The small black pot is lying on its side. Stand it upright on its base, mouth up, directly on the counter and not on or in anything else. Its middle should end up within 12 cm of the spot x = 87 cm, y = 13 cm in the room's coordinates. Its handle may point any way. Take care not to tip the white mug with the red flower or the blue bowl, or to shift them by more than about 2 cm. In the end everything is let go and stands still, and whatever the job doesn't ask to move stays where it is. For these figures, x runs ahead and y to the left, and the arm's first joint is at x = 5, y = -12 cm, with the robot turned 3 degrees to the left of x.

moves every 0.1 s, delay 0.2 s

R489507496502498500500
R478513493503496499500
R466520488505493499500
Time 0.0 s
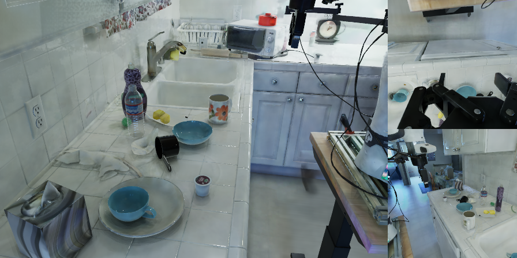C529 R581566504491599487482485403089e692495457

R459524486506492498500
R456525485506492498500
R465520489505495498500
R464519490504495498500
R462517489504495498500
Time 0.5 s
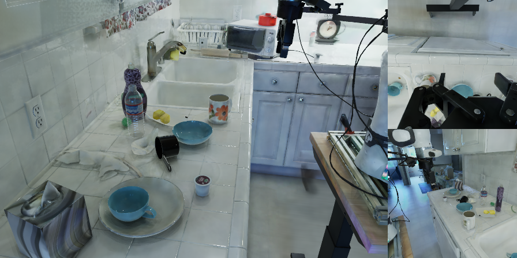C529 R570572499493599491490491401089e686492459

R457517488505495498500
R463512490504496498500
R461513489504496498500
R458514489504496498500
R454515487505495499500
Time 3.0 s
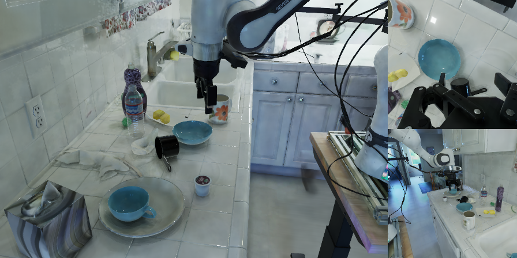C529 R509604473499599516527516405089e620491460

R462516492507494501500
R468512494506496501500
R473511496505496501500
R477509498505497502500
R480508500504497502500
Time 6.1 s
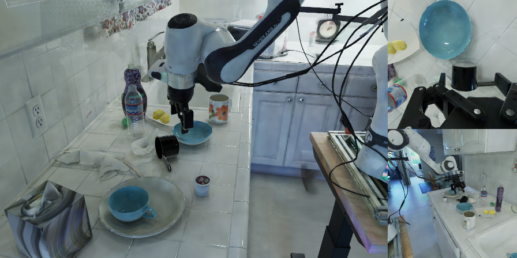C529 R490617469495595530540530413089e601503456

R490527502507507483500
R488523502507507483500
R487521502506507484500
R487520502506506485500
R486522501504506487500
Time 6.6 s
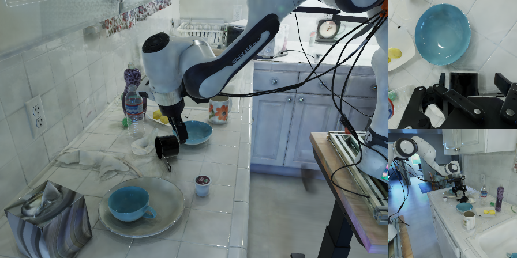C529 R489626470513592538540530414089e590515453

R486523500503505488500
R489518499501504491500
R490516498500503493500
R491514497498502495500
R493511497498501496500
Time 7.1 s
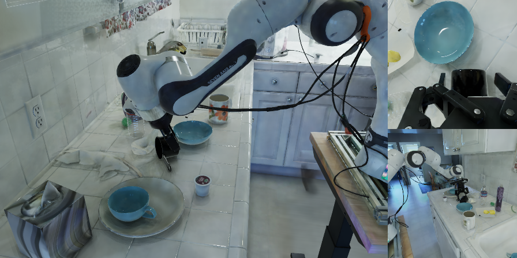C529 R485634472526586544539532414089e579531451

R495510497497501496500
R498507497497500496500
R498506497497500496500
R499506498496500496500
R499507498496500496500
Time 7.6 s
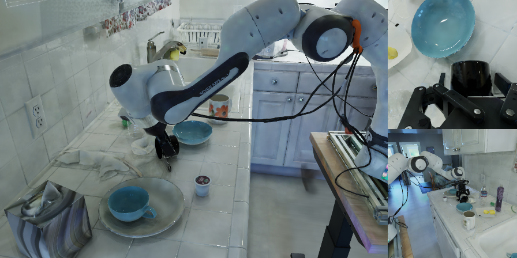C529 R482638472528585545539533414089e576539450

R500507498496500496500
R501505498496500497500
R502503498496500497500
R503501498496501497500
R503499498496501497500
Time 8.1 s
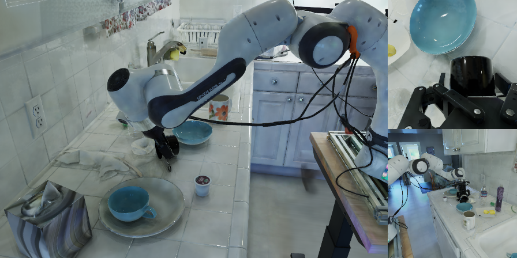C529 R481640472528585545539533414089e575543450

R503499498496501497500
R503500498497500497500
R502501499498500498500
hold
hold
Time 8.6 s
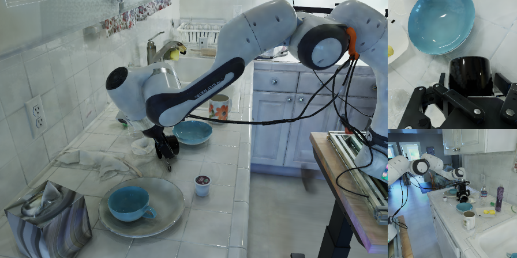C529 R482640471530585543539530413089e574544450

hold
hold
hold
hold
R500499500500500500460
R501499500500500500460
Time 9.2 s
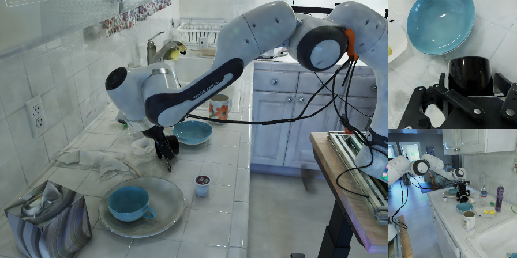C529 R482640471531585543539529413089e574545451

R501499500500500500460
R501499500500500500460
R501500500500500500460
R501500500500500500460
R501500500500500500460
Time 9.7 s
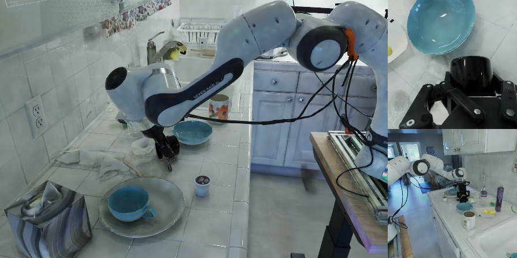C529 R482640471531585543539529413073e574544451

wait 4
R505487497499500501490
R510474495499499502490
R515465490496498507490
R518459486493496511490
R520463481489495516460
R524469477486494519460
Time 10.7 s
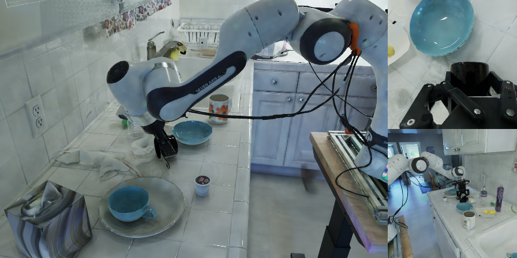C529 R482636470528587541540529413069e577538451

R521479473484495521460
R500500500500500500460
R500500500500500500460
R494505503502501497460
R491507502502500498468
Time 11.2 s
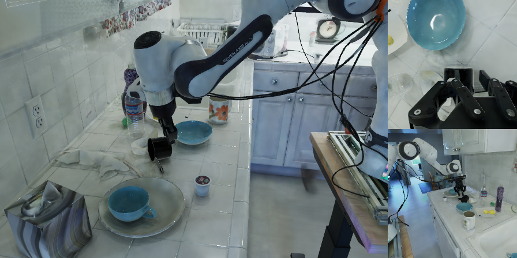C529 R483626464509595531541525412037e588517453

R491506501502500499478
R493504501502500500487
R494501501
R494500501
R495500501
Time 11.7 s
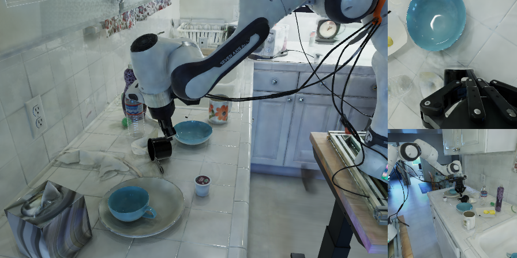C529 R483627464511594532541525412000e586519453

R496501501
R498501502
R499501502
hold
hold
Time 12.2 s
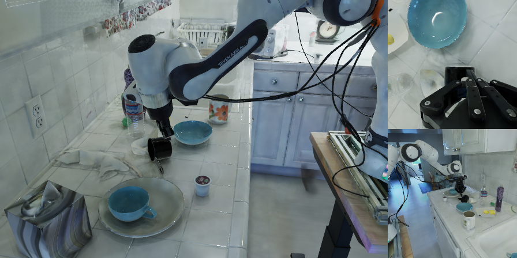C529 R481627464511594533542525413000e585520453

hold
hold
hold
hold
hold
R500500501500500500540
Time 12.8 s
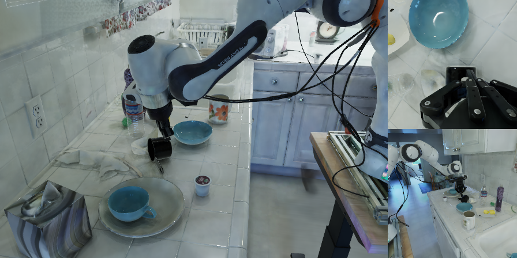C529 R481627465511594533541526413000e585520453

R498500502501500499540
R496500504502500499540
R494501505503500499540
R492503505503501499540
R492505505504501499540
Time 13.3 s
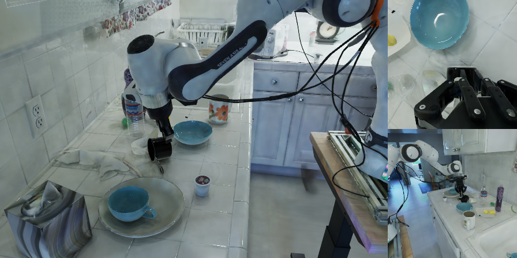C529 R481627466511593534541527413025e585521452

R492507505504501498540
R491509505504501497540
R491512504504502495532
R490515503504502494524
R487521503504502493515
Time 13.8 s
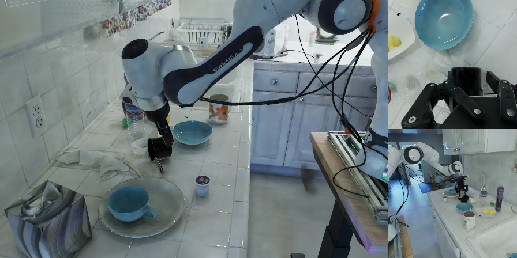C529 R480628467514591538541530414070e582525451

R484526502503502493506
R484523502502501495500
R483522502
R484519502
R486516502
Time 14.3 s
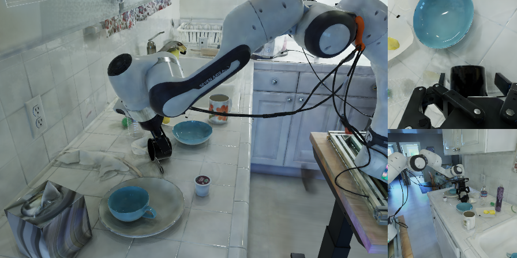C529 R478634468523588542540531414089e577538450

R487513502
R489512502
R491512502
R492512502497498499500
R494510501497498499500
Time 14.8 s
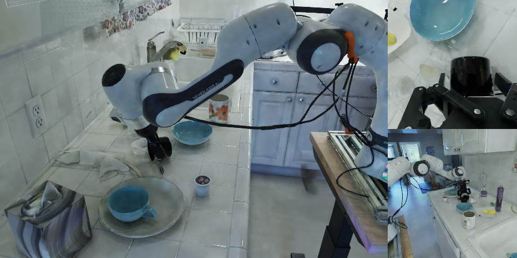C529 R475639469523587544539533414089e574547450

R494509501497499499500
R495508502497499499500
R496506502497499499500
R496505502497498499500
R497504501496498499500
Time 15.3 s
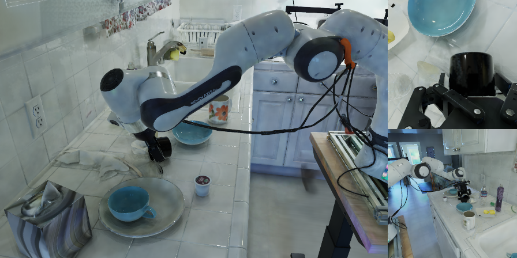C529 R473641469523587544539533414089e573551449

R498504501496498499500
R498503501496498498500
R498504501497499499500e498507504
R498503500
R499503499
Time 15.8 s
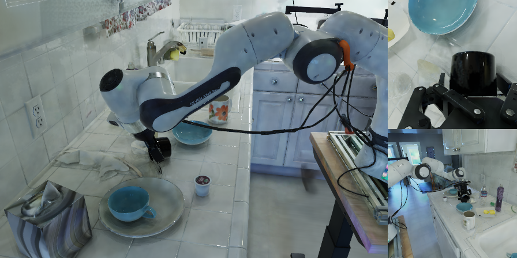C529 R473641469523587544541532415089e573552450

R500502497
R501500496
R501500497
hold
hold
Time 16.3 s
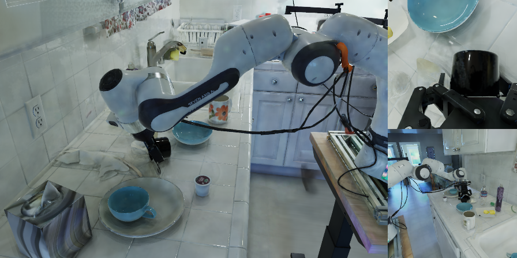C529 R472642469523587543541531414089e572554450

hold
R501498501
hold
hold
hold
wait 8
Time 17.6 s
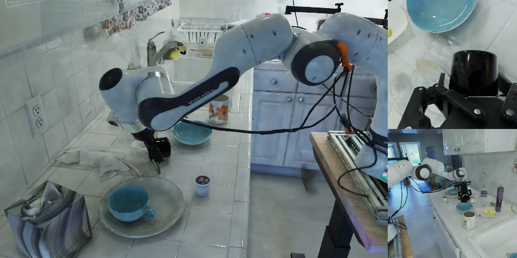C529 R472642469523588542541530414089e572554451

hold
R503499500500503500500
R505497498499507500500
R506495498499508500500
R505495496498508501500
R502496496497506501500
R501499496497504501500
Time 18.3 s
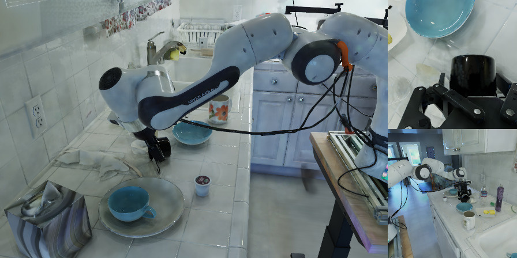C529 R474641469526587542537532412089e572553451

R501500497497503500500
R500502497497502500500
R500502496497502500500
R499502496497501500500
R499502497
